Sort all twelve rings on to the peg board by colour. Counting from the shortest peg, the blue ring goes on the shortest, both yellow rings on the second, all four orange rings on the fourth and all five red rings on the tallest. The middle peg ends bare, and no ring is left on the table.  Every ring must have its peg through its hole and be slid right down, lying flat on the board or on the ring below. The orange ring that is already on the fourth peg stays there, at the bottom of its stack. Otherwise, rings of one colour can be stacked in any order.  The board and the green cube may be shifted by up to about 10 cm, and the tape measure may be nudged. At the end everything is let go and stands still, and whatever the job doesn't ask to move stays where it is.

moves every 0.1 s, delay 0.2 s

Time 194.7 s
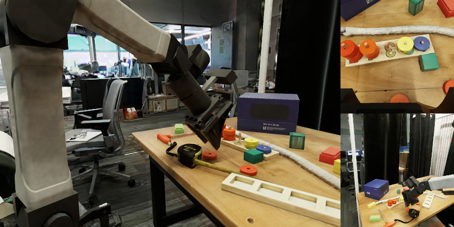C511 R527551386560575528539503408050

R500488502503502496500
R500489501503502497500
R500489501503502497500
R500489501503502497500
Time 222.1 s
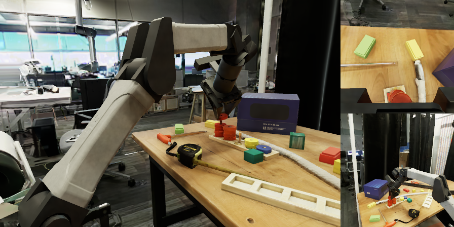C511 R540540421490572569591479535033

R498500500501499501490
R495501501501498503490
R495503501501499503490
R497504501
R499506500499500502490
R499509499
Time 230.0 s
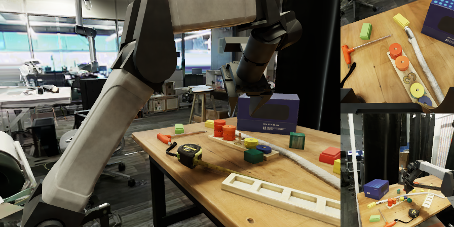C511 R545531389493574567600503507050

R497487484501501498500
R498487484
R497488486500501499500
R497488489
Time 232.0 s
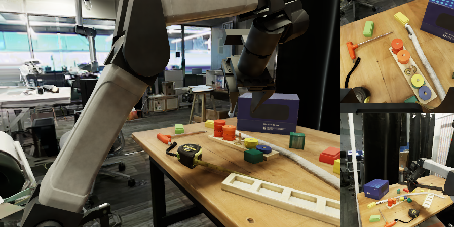C511 R544528383494574567600502506050

hold
hold
hold
hold
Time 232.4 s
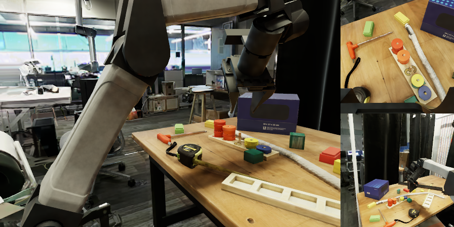C511 R544528383494574567600502506050

hold
hold
hold
hold
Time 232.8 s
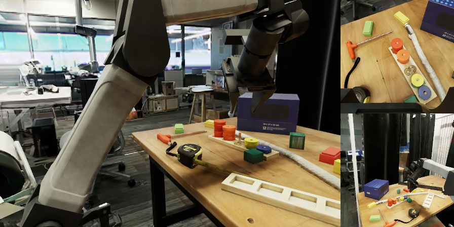C511 R544528383495574567600502506050

done
